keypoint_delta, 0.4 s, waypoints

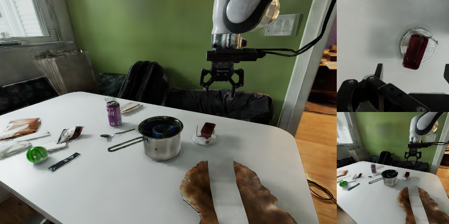R 187 230 604, 2 100 -1, -98 2 19, 87. Camera 434, -1 43 90, 100 3 0

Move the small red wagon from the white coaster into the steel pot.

R482561534492501485503498522
